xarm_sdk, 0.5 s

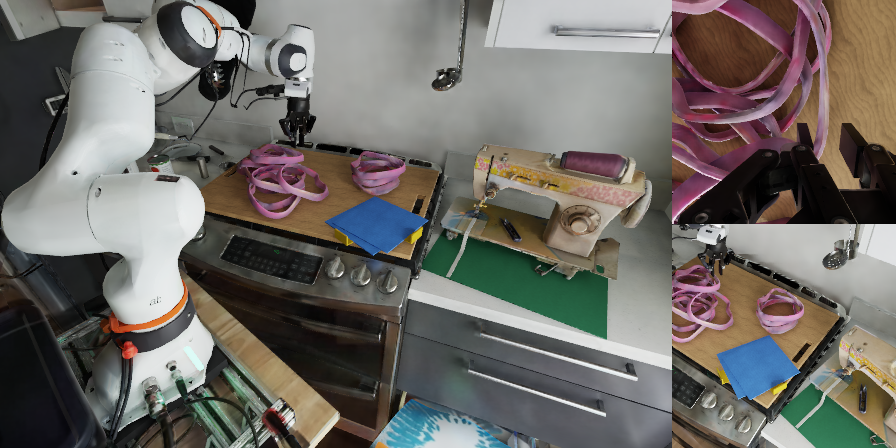R 643 338 182, -10 5 -99, 99 -9 -10, 28. Camera -78 -518 646, 59 56 -59, 68 -73 -2
arm.set_servo_cartesian([643.2, 337.6, 182.4, -174.2, -2.6, 84.5])
arm.set_gripper_position(274)

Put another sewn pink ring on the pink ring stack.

arm.set_servo_cartesian([644.6, 344.4, 139.2, -173.6, -3.3, 81.4])
